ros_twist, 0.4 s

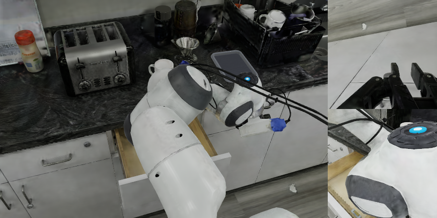R 547 -428 -107, 11 -35 -93, 28 91 -31, 26. Camera -114 160 773, 70 -22 -68, -30 -95 0

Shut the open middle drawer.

twist: {linear: {x: -0.205, y: 0.181, z: 0.093}, angular: {x: 0.08, y: 0.38, z: 0.14}}
gripper: {position: 0.026}
